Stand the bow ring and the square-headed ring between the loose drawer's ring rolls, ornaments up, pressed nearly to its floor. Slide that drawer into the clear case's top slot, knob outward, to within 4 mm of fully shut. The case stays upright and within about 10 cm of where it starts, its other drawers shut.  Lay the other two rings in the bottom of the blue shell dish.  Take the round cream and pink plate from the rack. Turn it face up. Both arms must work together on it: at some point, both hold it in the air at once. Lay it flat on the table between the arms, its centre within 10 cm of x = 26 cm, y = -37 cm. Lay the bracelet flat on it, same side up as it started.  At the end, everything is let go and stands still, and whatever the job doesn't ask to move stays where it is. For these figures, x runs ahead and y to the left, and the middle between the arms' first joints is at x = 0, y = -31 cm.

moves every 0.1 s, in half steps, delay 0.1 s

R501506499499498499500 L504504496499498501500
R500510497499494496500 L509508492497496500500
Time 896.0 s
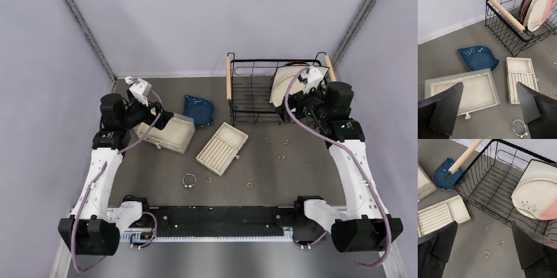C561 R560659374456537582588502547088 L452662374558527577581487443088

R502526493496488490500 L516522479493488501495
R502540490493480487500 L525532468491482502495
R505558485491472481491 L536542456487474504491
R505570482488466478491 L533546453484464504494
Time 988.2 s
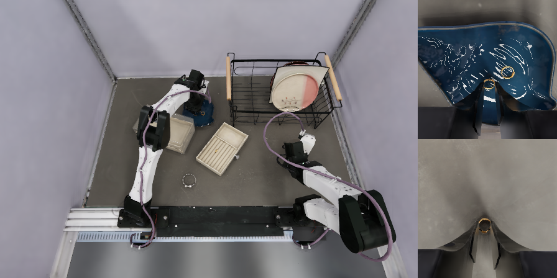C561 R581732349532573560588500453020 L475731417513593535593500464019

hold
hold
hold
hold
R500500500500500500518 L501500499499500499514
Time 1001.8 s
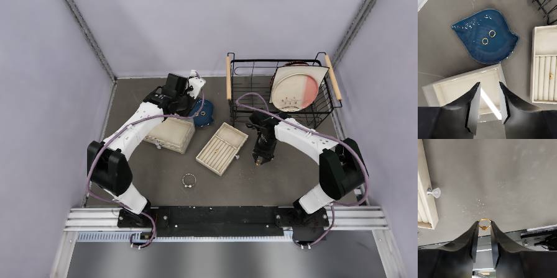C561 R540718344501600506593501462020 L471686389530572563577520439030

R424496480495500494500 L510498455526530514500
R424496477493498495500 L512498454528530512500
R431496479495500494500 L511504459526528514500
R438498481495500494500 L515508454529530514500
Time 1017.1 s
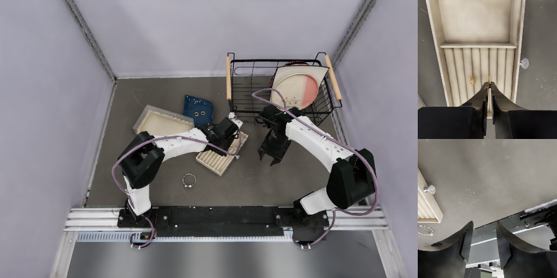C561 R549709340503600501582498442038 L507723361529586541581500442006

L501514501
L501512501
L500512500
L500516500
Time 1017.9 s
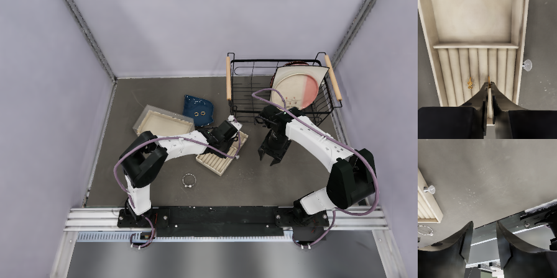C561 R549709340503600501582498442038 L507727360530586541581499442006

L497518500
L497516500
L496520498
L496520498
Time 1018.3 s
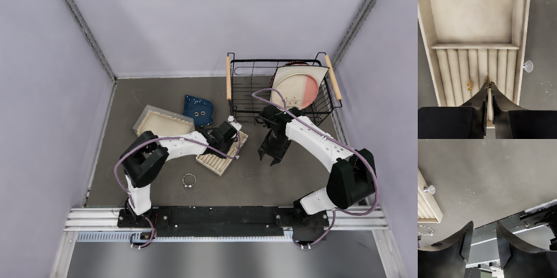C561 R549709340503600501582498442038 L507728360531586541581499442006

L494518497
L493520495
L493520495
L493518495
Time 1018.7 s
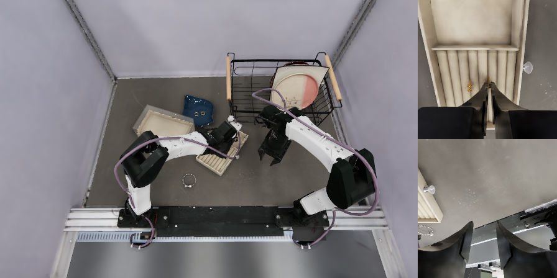C561 R549709340503600501582498442038 L507728361532585542581499442006

L493518495
L492520494497500506495
L492518494497500506495
R504494502 L493514495497500506495
R508488503500504500500 L496510498497500506495
R518474511500510500500 L499506499497500506495
R525460515501514501500 L500502500
R529446522503516500500 L500502500497500506514
R529440522504518502500 L500502500497500506512
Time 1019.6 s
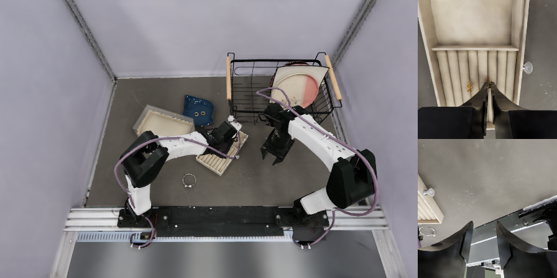C561 R552707341503600500578497438038 L507728361532585542581499442006

R525448515503514500500 L500502500498500504510
R519460509503510500500
R511472503 L500490500
R504480502 L500482500
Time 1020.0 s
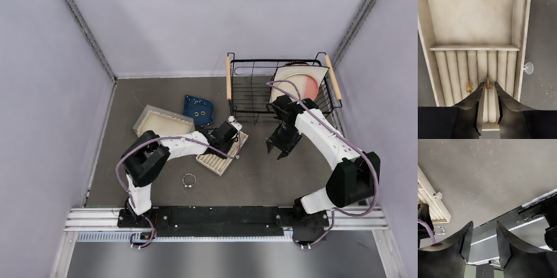C561 R556701343503600500573497432038 L507729360531586541581499442017

R501482504 L499466501
R498482507 L501448501
R500482508 L504442504
R498482510 L505440506
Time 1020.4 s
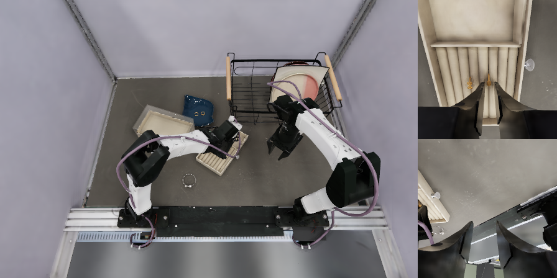C561 R556701343504600499573496432038 L507727360528588539581500442017

R500484508 L504446504506498495500
R500490506 L505448506507494493500
R501494501 L507442510510484490500
R500496500 L508434514515476489500
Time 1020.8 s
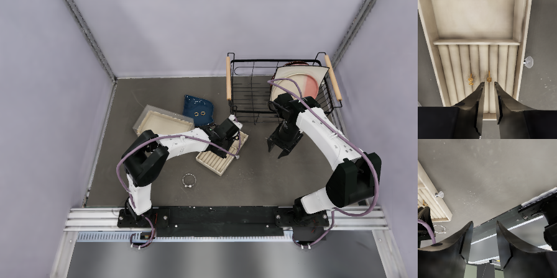C561 R556699344503600500573498432038 L506727359526589538582500443017

L508426517519464488506
L508418520520454487506
L509416519520448487506
L509420516519444488500
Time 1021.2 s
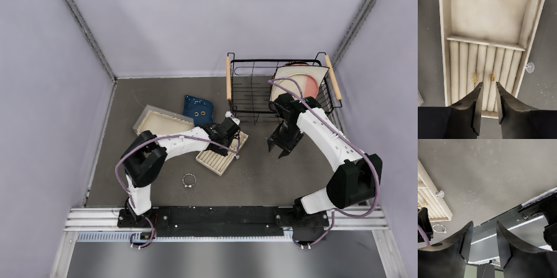C561 R556699344503600501573499432038 L505723361520587544590501456022

L505426517517440489500
L501434516516440491500
L498448513514438495500
L495464510510438499500
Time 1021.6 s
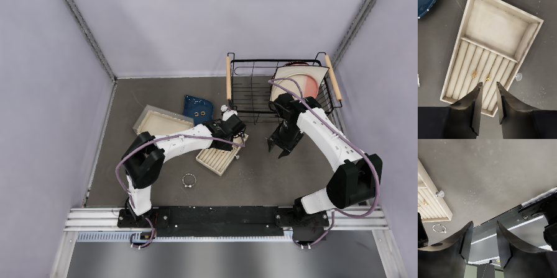C561 R556699344503600501573499432038 L507713364510583554599498484023

L493480507507438502505
L490486504504438502505
L488490505503438503505
L490492507503438503500
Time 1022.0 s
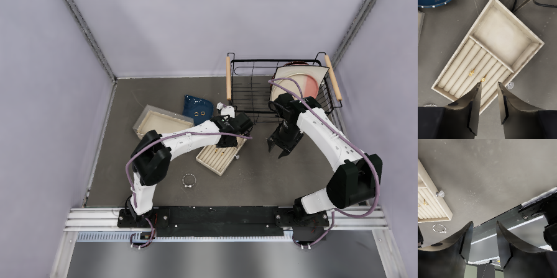C561 R556699344503600501573499432038 L508713365496583555600498509028

L493502510501440501500
L490512507500440503500
L490520507499444501500
L490520510499450501500
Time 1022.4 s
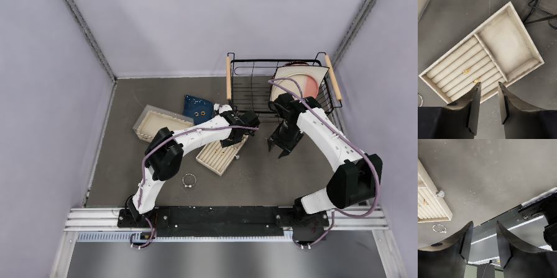C561 R556699344503600501573499432038 L510715367483585550593498536029

L488516508499458501500
L488508508500466503500
L487504509500472503500
L486502508499476501500
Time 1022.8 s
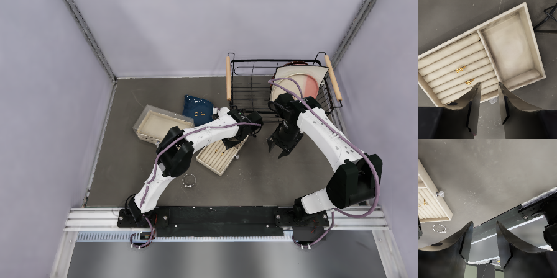C561 R556699344503600501573499432038 L511720368474586544585499553029

L487504507499480501500
L489500502499484501500
L493500501497486500505
L494500500497488500505
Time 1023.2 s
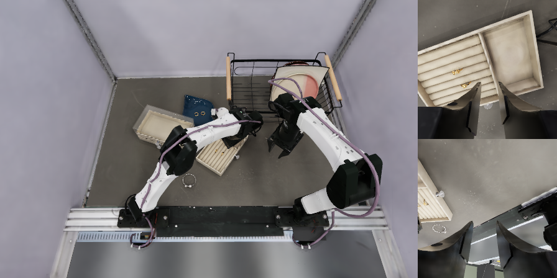C561 R556699344503600501573499432038 L511722369470586542580498560029

L493496498497490500500
L490494498499494501500
L490492498
L492490500
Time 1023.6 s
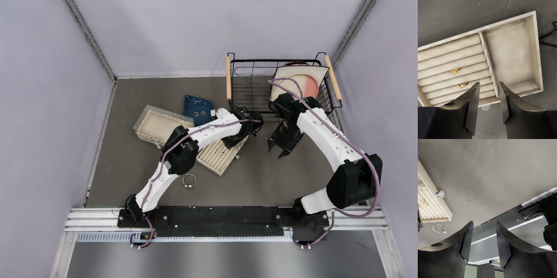C561 R556699344503600501573499432038 L511724370469586540577498563033

L492490500
L492490500
L493490498
L494490500
L497492500
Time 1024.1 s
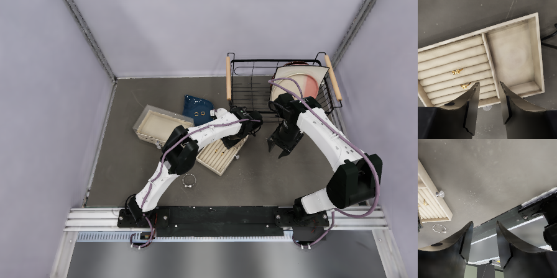C561 R556699344503600501573499432038 L510723369468586539577499564033

L500492500
L501492501
L501492501
L501494501
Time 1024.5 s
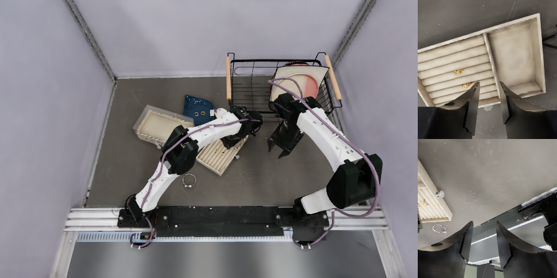C561 R556699344503600501573499432038 L510723369468586539577500564033

L501494501
L501494501
L501494501
L501494501
L501494501
L501494501
L500494500
L500496500
L500496500
L500496500
L500496500
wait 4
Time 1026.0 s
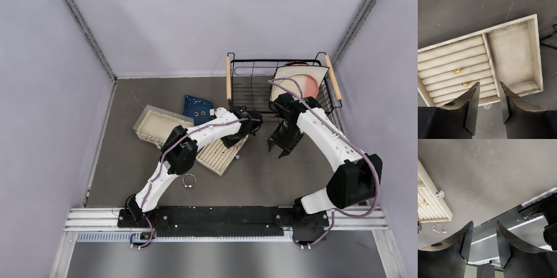C561 R556699344503600501573499432038 L510722369469586539577499564033

L499504499
L499504499
L497506500499496501500
L499510501499492501500
L500516506499484501500
L500522508499476501500
L498534510497472503500
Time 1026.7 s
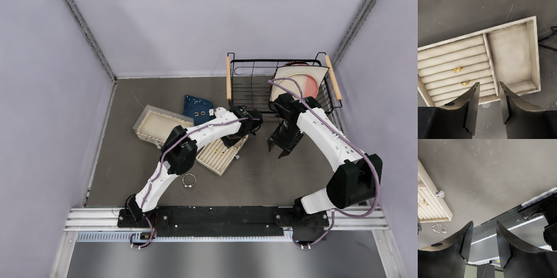C561 R556699344503600501573499432038 L511721370469586539574496567033

L491552505493472507500
L486556499491476508500
L489552497491478508500
L493546495493478507500
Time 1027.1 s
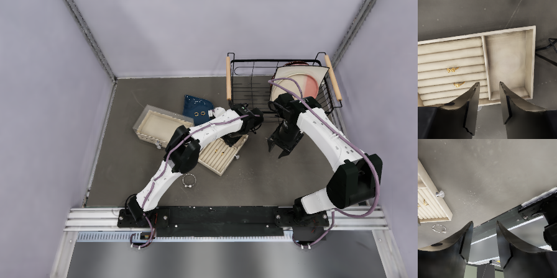C561 R556699344503600501573499432038 L511723372465586536566495575033

L499542496491482505500
L495544494491484505500
L492544491490486507500
L490538490490490507500
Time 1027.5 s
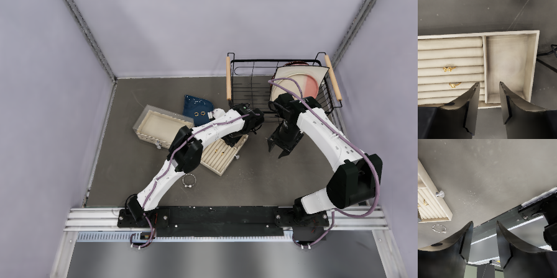C561 R556699344503600501573499432038 L511725372462586534559495580033

L493536493490494507500
L493534490490496507500
L495534491491498505500
L495534491491498505500
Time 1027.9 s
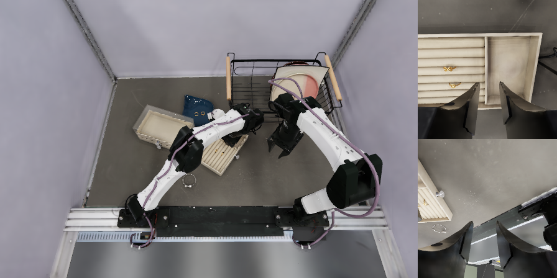C561 R556699344503600501573499432038 L511725372461586533558495581033

L495534491491498505500
L495532491491498505500
L496524493493498504500
L497508497
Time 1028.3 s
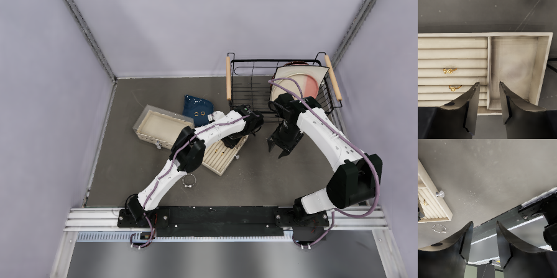C561 R556699344503600501573499432038 L511729372459586530557499582033

hold
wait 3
L500500500
L500502500
hold
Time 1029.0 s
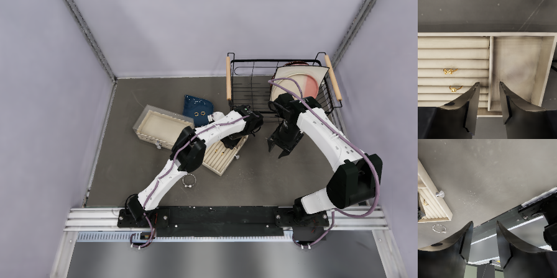C561 R556699344503600501573499432038 L511729371459587529557500582033

hold
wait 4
L501502501500500500466
L500504500500500500466
L501502501501500499478
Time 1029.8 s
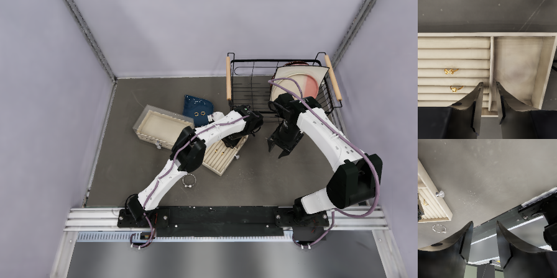C561 R556699344503600501573499432038 L510729371459587528557500582014

L500504500500500500494
L500502500500500500494
L500502500500500500494
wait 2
L499496499
L497490497500502500493
L492476488500506500493
L487462482500508500494
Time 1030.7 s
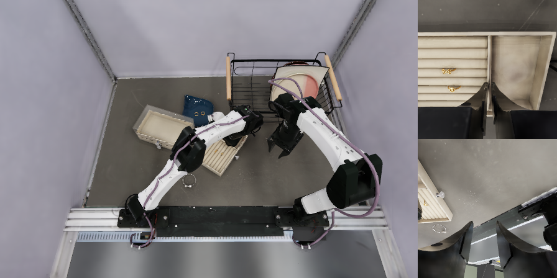C561 R556699344503600501573499432038 L511729371459587529557500582007

L478446471500514500494
L475430461500522500493
L477424461501524499493
L486420470504524496493
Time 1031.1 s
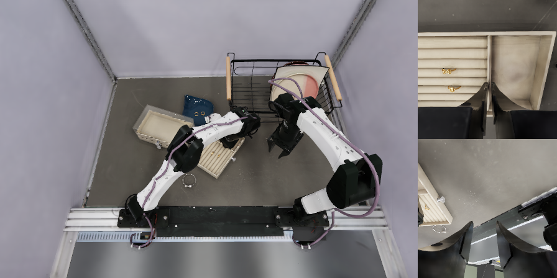C561 R556699344503600501573499432038 L506728368457586528558503581007

L503428483507520493493
L510442490507516493493
L510454493507514496493
L506460495506512497493
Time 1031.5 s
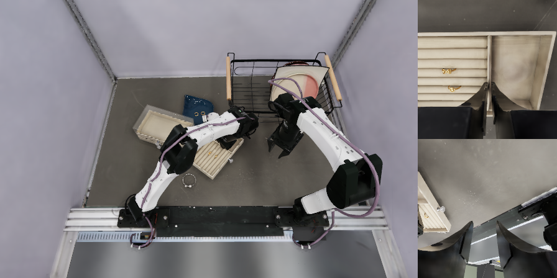C561 R556699344503600501573499432038 L505724366460587530562502578007

L505458493506510497493
L506456495506510497493
L504458496506508497493
L501466499504506499493
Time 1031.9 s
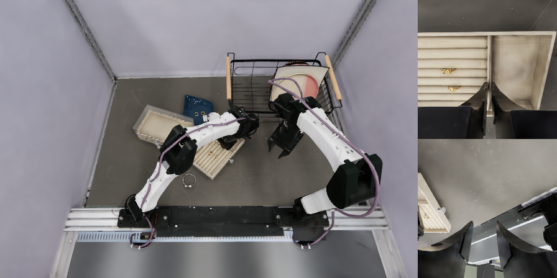C561 R556699344503600501573499432038 L506722365462587531564501576007

L496480501
L491496502
L494504503
L496504504
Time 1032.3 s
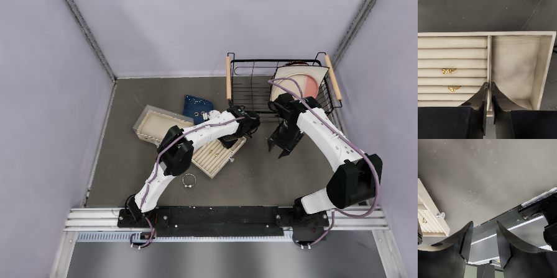C561 R556699344503600501573499432038 L506718364464587533566499575007

L498504504
L500504503
L501504504
L503504503
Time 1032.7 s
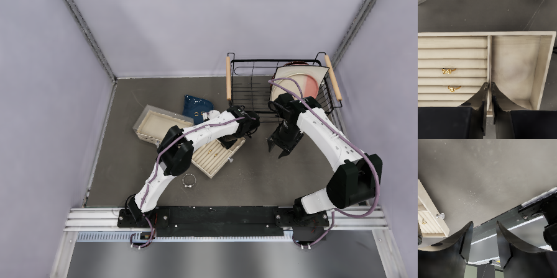C561 R556699344503600501573499432038 L505718364463587533566500575007

L503506503
L501506501
L500508503
L501508501
L500508500
L501508499
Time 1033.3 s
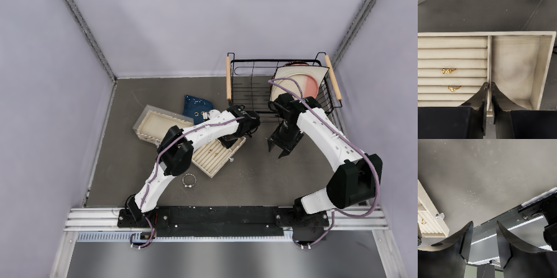C561 R556699344503600501573499432038 L506718365463587534566499575007

L500508500
L500506500
L500504500
hold
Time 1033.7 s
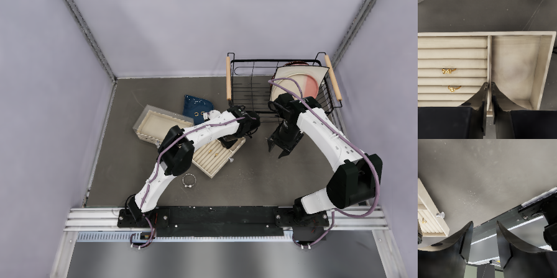C561 R556699344503600501573499432038 L506719365463586533566500575007

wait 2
R497500503500498500500 L497492494501502499494
R490500507503494500500 L493486490501506499493
R475500515507488502500 L481470474501514499494
R462500521513480502500 L470452462500520497493
R446500530518474502500 L462424450503530494493
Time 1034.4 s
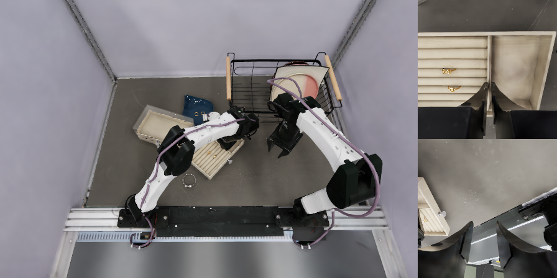C561 R555698344503600502574499433038 L503721363461586532567503574007

R438502541524470502500 L465406448505538490493
R445500543522472504500 L471418454503536492493
R441502549525468504500 L464432455503538494493
R436500551528466504500 L457446453500542497493
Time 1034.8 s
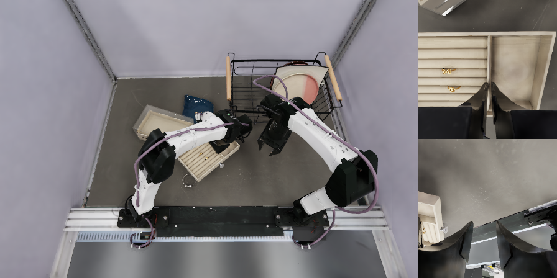C561 R546698347500599511583506444038 L496708355469587538578500563007

R442500546527468502500 L459462459500536500493
R433498551528466504500 L455456460500542497493
R430498557531462504500 L451456461500546497493
R443498550527470502500 L459470467500538497493
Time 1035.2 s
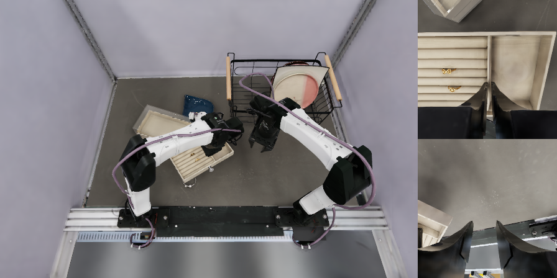C561 R538699351497598519590511457038 L489704349474587541586502551007

R433498551531466504495 L453470467499542496493
R427496557532462506495 L452474468499544496493
R413492565538456506495 L435484465496550498493
R403492568539452507500 L431480466496554496493
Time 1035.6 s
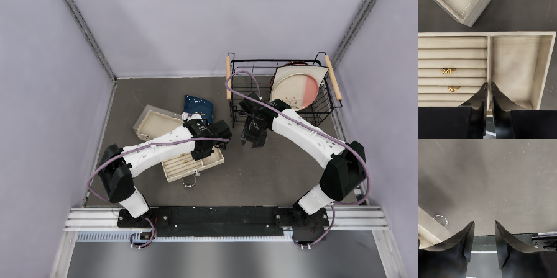C561 R529699356492596528595516473033 L480699344480587545594504534007

R401492570541452506500 L432486473496556493493
R401490570542452507500 L433496475495558494493
R400486571542450507500 L436506478495560494493
R398484570544450509500 L438510483495560494493
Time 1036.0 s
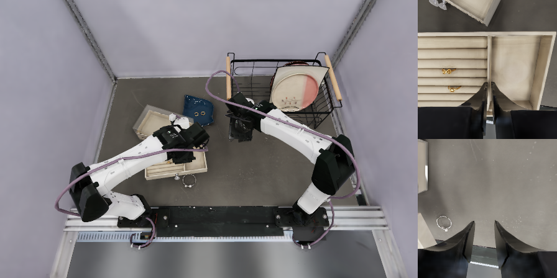C561 R516700362483591538598519497032 L466697339490588547599505513007

R397482571544450509500 L440516488495562494493
R395482570545450510500 L442520491496564493493
R393480569545448510494 L446528495496568493493
R390478566545448510494 L448534499498570491493
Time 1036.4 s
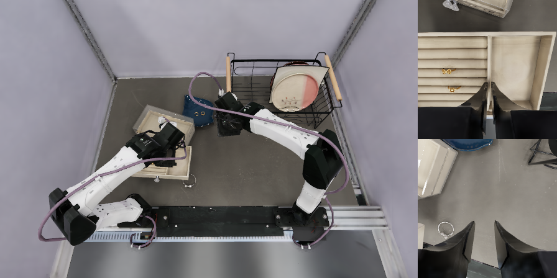C561 R504701369473584546596519521032 L451699336498590544599506492007

R386474565545446513495 L454536510499568490493
R383472562543446514500 L461536520500564489493
R383472559543444514500 L475532534505556487493
R383472559543444514500 L485530546508548488493
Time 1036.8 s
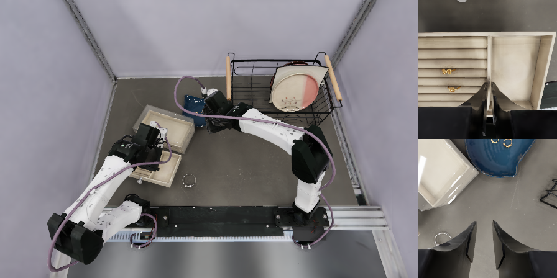C561 R492701377461577551588515544026 L438704335506593537596505472007

R383470556543444514500 L499524558510536488493
R386470554543444514500 L506520565510526488493
R409468540535456514500 L515512557513518488493
R417470534535460514500 L516504556513512488493
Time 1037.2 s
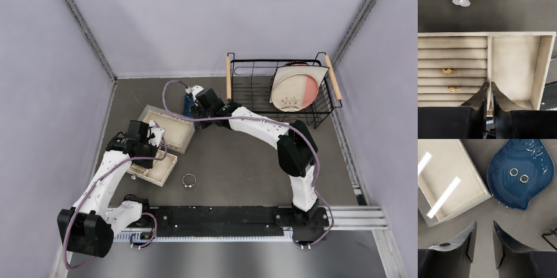C561 R479702384448569551576510564026 L433709339510594533592504462007

R424472530532462514500 L518498552516508488493
R425474528529466514500 L516496550515506486493
R431482526526468514500 L517494547516506488493
R441488519522474512500 L517490545516506488493
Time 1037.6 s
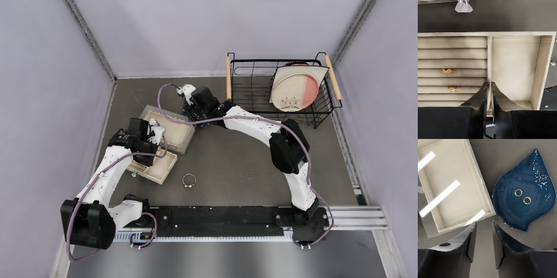C561 R471702388440563549566504575026 L433711342510594531592503461007

R447490516521476514500 L518486543516506488493
R453484514518480513500 L518486540516506488493
R457482512518484513500 L518484540518506487493
R463484510515486513500 L520482539518506487493
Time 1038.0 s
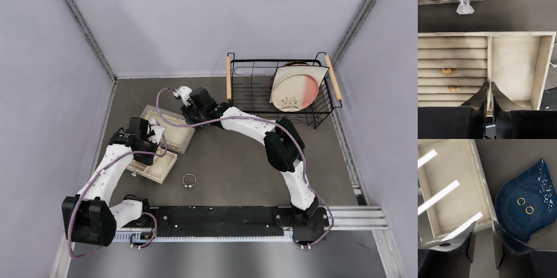C561 R468705389437562547562502579026 L432712343510595531592503461007

R464486509515488513500 L520482539518506487493
R466488507514488512500 L521482538518506487493
R470494506511488512500 L521482538518506487493
R473500503510490510500 L518484535516506488493
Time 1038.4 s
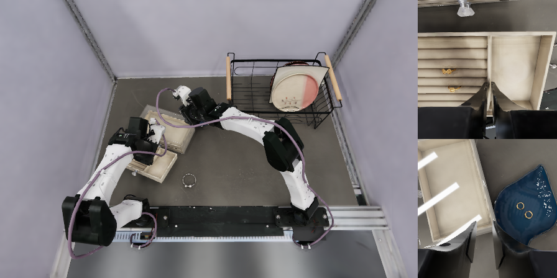C561 R467704390436559548560501580026 L433711344511594532592502461007

R474498502508490509500 L514486527513504491493
R476498500508490509500 L508492517509502495493
R479498501508490509500 L504496507
R479498501508490509500
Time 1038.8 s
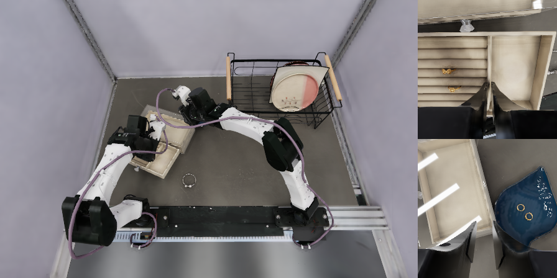C561 R466704390435558548560501580026 L435710348517591538591501459007

R479498501507490507500
R480500499507490507500
R483502499505492506500
R486500499505494506500
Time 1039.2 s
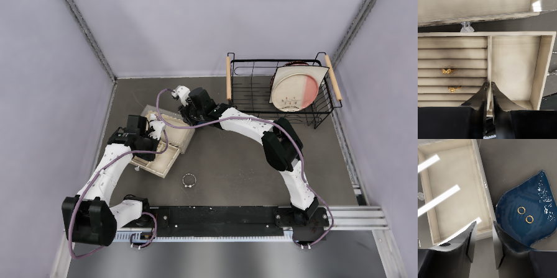C561 R465704391432556547558501582026 L435709348517591538591500459007

R490498501504496504500
R493494501
R497496500
hold
